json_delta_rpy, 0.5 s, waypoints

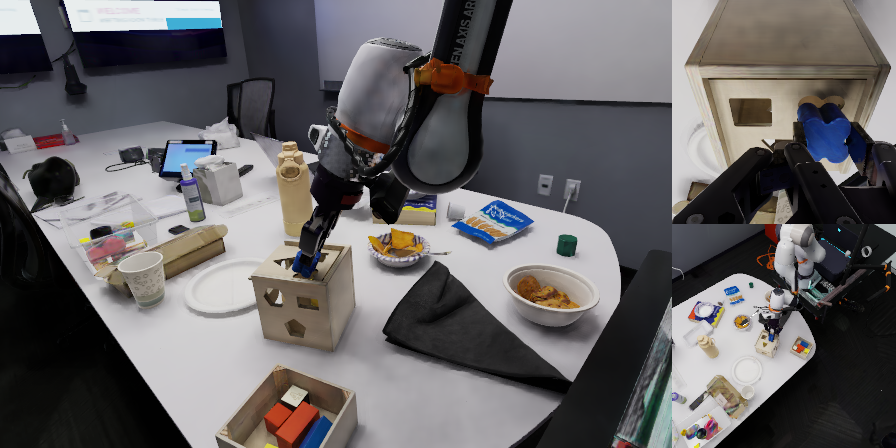R 522 215 172, 37 19 -91, -46 89 0, 36. Camera 68 550 483, 68 -60 -42, -68 -73 -8

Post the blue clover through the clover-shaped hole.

{"arm": {"position": {"x": -2.1, "y": 2.4, "z": -0.3}, "rotation": {"roll": 0.4, "pitch": 0.2, "yaw": -1.1}, "grip": 0.01}}
